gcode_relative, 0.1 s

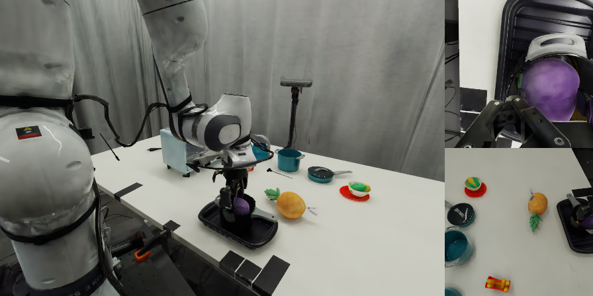R 416 46 77, 0 0 -100, 93 37 0, 60. Camera 29 -383 494, 58 73 -36, 78 -62 -1

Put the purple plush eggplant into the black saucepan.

G91 G1 X-0.2 Y0.1 Z0.4 A0.0 B0.1 C0.2 S74.9
